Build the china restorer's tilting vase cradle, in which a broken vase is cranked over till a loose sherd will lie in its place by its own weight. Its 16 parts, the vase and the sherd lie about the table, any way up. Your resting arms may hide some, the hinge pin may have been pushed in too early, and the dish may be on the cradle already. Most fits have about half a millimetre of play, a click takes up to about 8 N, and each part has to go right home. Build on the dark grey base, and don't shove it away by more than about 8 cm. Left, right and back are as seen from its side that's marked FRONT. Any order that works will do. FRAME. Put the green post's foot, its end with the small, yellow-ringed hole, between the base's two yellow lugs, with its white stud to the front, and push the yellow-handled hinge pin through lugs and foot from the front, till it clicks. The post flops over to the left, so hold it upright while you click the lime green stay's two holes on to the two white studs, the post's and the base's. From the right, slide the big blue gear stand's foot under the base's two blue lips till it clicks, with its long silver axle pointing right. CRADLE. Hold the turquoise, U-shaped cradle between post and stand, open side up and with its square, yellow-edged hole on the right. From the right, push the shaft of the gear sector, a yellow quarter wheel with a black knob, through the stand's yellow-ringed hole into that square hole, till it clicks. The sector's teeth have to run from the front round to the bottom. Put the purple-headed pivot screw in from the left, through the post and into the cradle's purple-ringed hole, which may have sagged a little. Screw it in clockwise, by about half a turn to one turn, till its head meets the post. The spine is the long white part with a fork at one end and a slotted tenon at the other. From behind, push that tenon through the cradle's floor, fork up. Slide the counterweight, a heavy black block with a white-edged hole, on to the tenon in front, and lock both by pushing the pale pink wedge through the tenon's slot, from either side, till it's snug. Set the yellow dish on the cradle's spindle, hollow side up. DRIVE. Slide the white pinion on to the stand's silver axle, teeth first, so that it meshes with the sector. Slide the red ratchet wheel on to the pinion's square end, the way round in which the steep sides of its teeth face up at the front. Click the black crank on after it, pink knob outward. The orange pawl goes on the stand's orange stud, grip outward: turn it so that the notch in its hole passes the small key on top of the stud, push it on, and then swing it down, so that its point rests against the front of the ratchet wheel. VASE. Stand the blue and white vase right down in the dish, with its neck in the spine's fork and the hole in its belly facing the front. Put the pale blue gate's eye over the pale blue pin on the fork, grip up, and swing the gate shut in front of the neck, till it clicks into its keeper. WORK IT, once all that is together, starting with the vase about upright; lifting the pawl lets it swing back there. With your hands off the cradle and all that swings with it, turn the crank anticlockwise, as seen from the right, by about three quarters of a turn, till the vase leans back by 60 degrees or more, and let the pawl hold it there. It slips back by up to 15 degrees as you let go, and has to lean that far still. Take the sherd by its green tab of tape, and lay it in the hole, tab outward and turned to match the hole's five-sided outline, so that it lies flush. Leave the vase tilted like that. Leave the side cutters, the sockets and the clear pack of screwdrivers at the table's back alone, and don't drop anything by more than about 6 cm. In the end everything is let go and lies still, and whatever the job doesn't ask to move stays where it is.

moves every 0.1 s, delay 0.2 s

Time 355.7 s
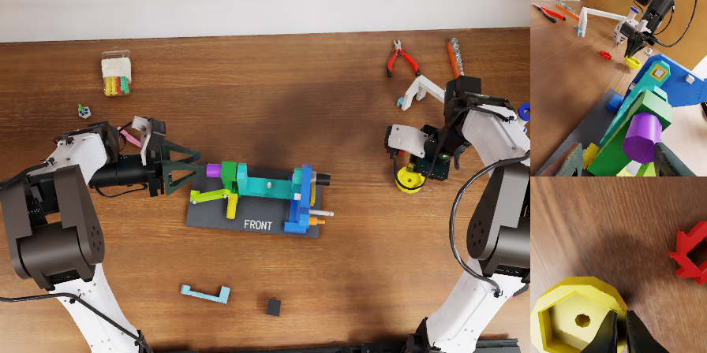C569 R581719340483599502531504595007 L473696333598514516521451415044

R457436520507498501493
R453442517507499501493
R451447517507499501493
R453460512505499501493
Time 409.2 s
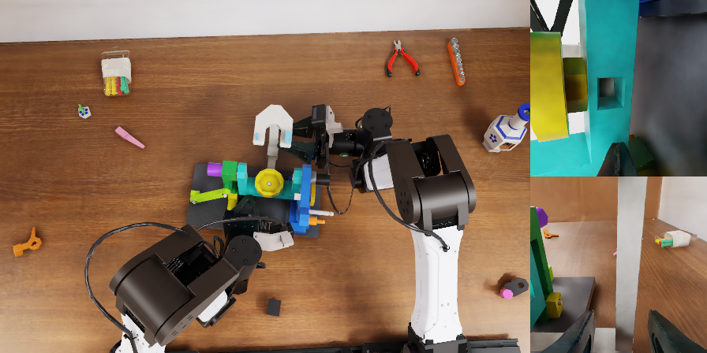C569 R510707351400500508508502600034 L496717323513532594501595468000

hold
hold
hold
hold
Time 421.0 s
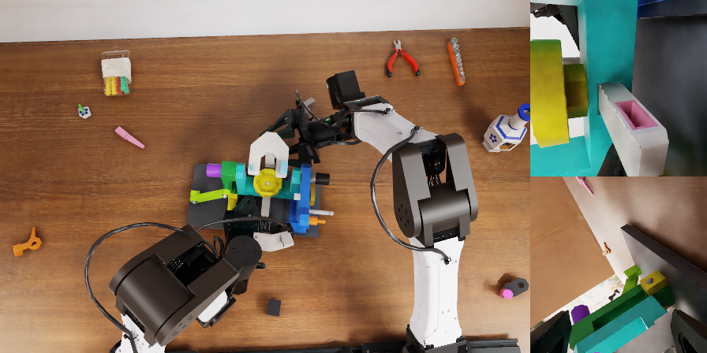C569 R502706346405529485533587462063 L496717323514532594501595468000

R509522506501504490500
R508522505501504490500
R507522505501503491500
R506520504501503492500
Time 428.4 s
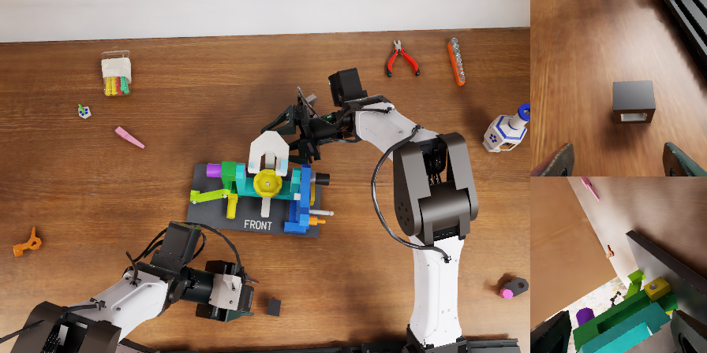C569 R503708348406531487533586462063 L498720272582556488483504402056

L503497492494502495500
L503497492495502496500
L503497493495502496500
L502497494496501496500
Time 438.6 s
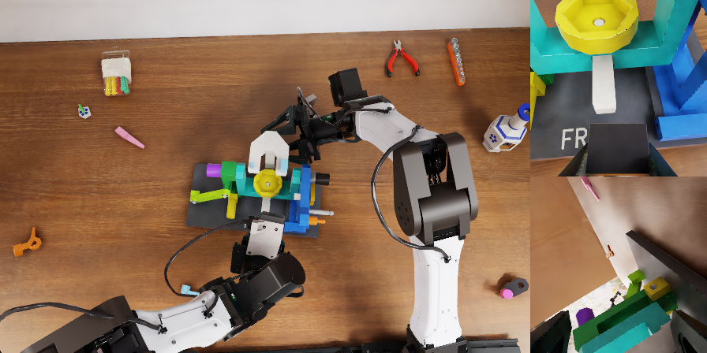C569 R503708348406531487533586462063 L504715305514560579598500482030

L490502506507492501490
L489500505506493502490
L488497505505493503490
L489496505505494503490
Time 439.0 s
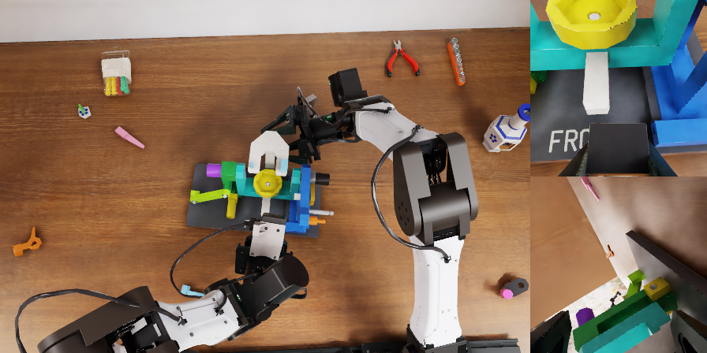C569 R503708348406531487533586462063 L505717306514558580599498485030

L489496505505494503490
L489496505505494503490
L490496504505495502490
L492497503504496502490
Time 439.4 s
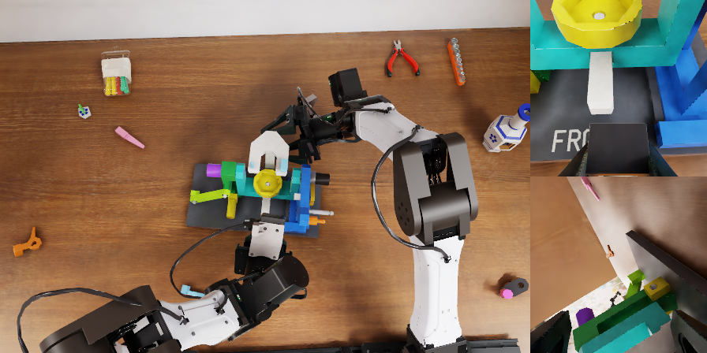C569 R503708348406531487533586462063 L504717306512557581599499486030

L495498502502498501490
L498499501
hold
hold
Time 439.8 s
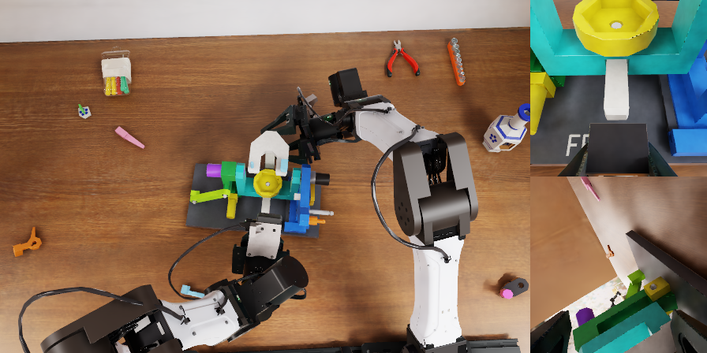C569 R503708348406531487533586462063 L502716307508555583599501490030

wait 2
R499500497500499500500
R497500495
R497500493499498500500
R498500492
R497500492
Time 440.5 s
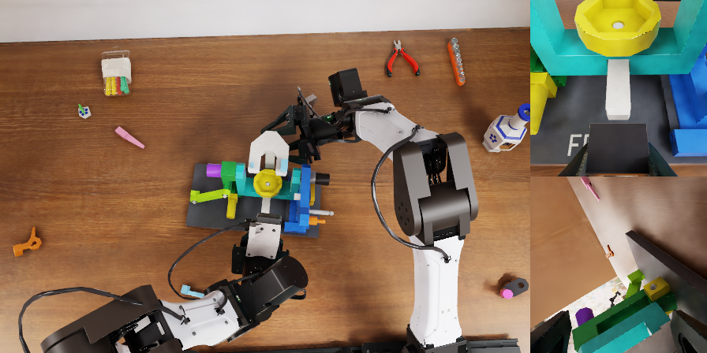C569 R504708348406531487534586462063 L502716307508554584599501490030

R496500491499498501500
R496499490499497501500
R495496491499497502500
R495496492500497502500
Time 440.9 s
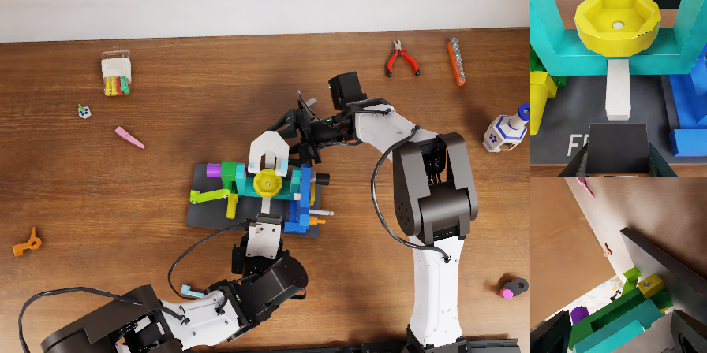C569 R504709346406531486534585461063 L502716307508554584599501490030

R494496493
R495496494
R495497494
R495497494
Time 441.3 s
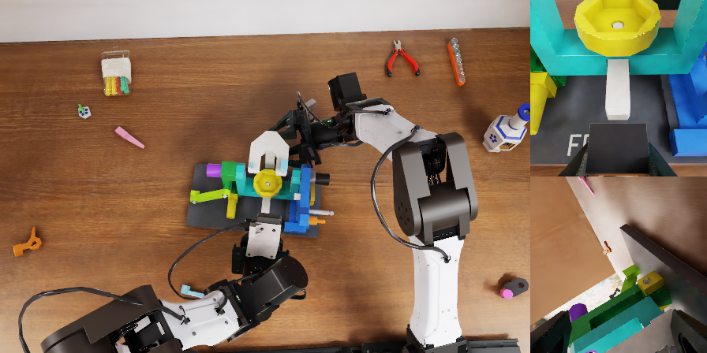C569 R504709346406531485534586462063 L502716307508555583599501490030

R495497494
R496497495
R498497497
R499497499
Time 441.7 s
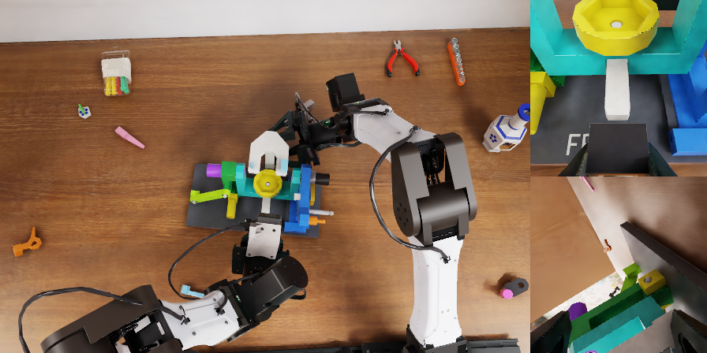C569 R503709345406530484534586462063 L502716307508555583599501490030

R500497499
R500498499
R500498500
R500498500
R500498500
R500498501
R500498501
R500498501
R499498501
R500498501 L499498501
R500498501 L498496502499499500490
R500498501 L499495502498499500490
R500498501 L500494502497499500490
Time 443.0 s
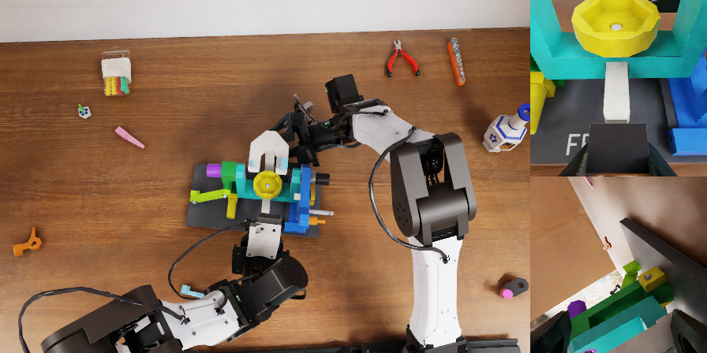C569 R503709344406529483534586461063 L502716307508555583599501489030

R500498501 L502493504
R500498501 L506491506500499497490
R500498501 L507491506501499496490
R500498501 L507491506501499497490
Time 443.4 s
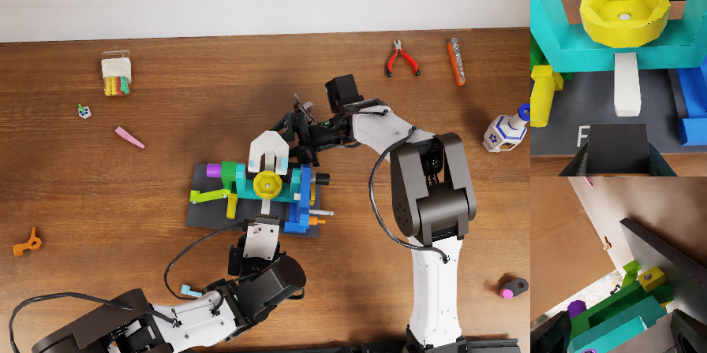C569 R503709344406529483534586461063 L500717306507558581599504489030

R500498501 L507491506501499497490
R500498501 L507491506501499497490
R500498501 L506492505501499497490
R499498501 L503495503
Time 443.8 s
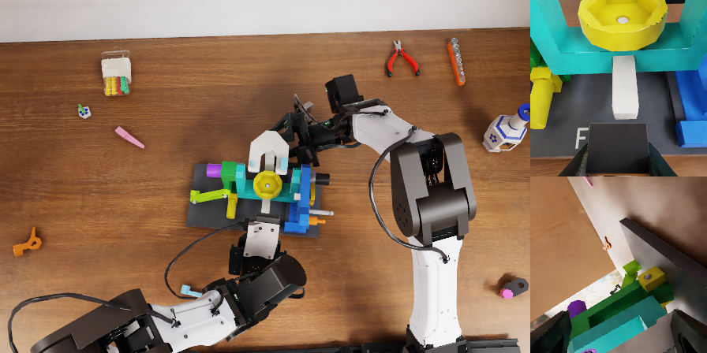C569 R503709344406530483534586461063 L501716306507558581599503489030

R499498501 L501499501
hold
hold
hold
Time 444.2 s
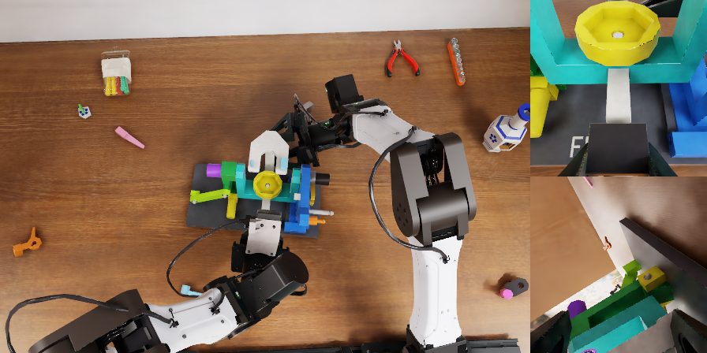C569 R503709344406530483534586461063 L502714307508557582599501490030

hold
hold
hold
hold
hold
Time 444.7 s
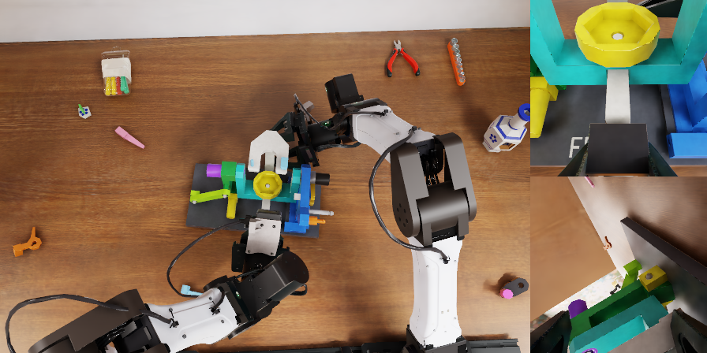C569 R503709344406529483534586461063 L502714307508557582599500490030

L500502501
L500503501
L500503501
L500503501
L500503501
L500503501
L499503500
L499503500
L499502500
L499502500
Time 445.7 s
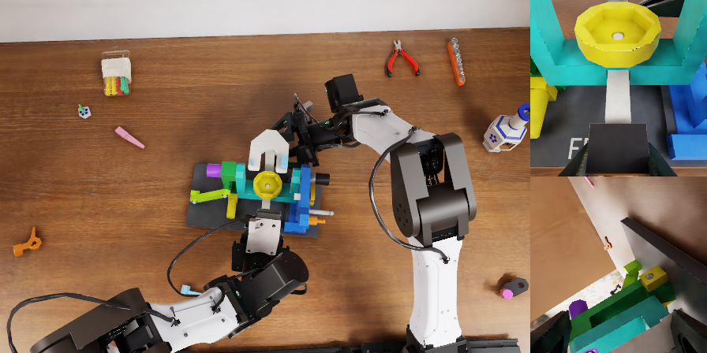C569 R502709344406529483534586461063 L502714307508557582600500490030

hold
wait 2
L499501501
L499502503
L499502502
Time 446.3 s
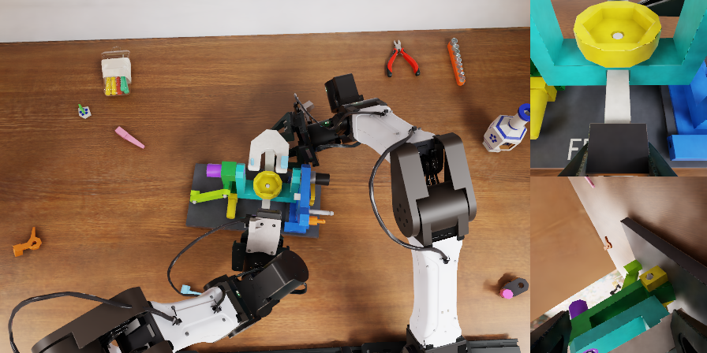C569 R502709344406529483534586461063 L502715308508557582600500490030

hold
hold
hold
L501500502
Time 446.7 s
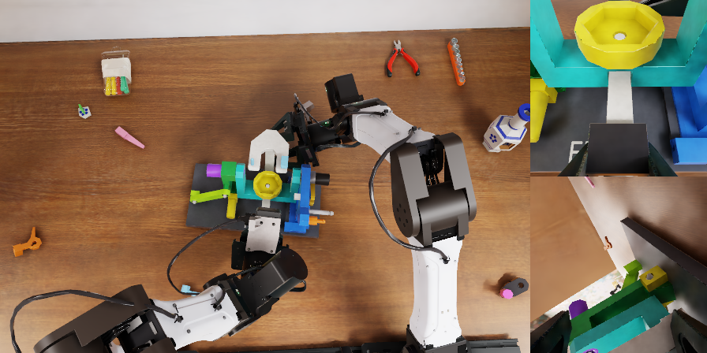C569 R502709344406529483534586461063 L502715308508557582600501490030

L501500503
L501500503
L502499503
L502498502
L502498502
L502498502
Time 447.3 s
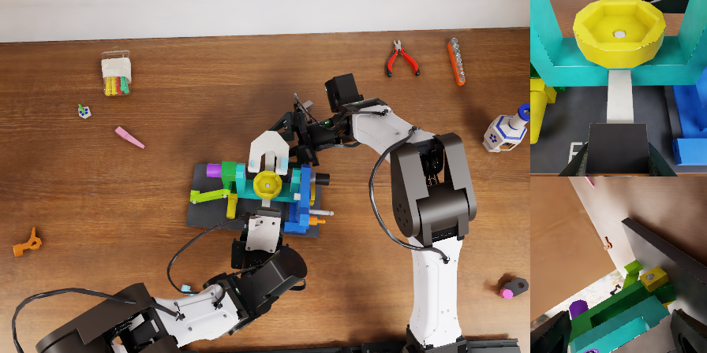C569 R502708344406529483534586462063 L502716309508557582599501490030

L502498502
L501498502
L501498501
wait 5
L500499502
L500500503
L500500503
hold
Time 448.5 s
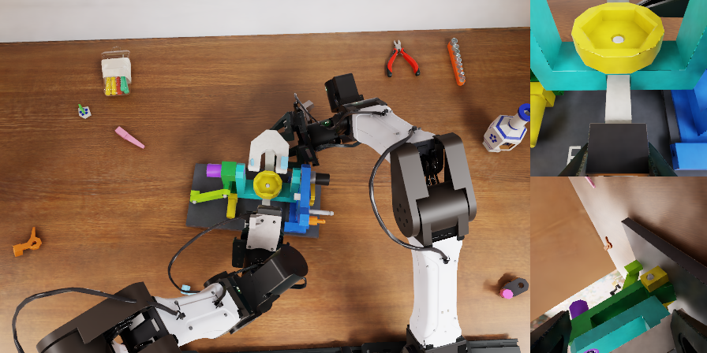C569 R502708344406529483534586462063 L502715309508557582600501490030

hold
hold
L501501505
L501501509
L502501511
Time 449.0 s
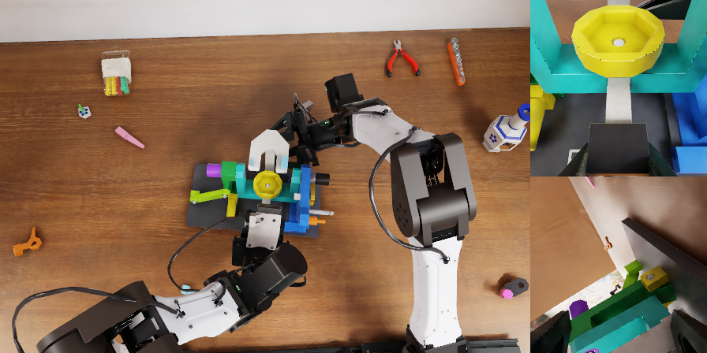C569 R502708344406529483534586462063 L502715310508557582600500490030

L502501511
L502501511
L502501512
L501500508
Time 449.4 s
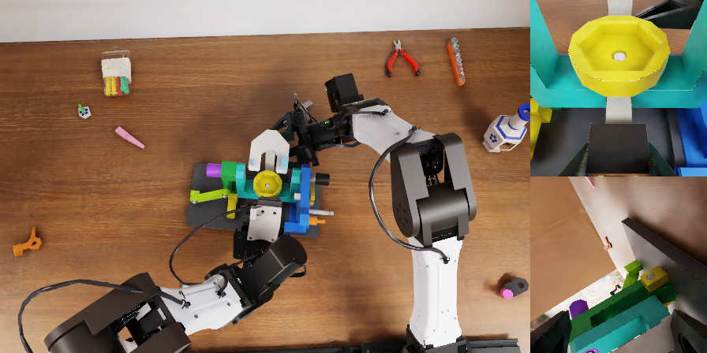C569 R502708344406529483534586462063 L503716314508557582600500491030

L502500507
L502500507
L502500508
L501497508501499500490
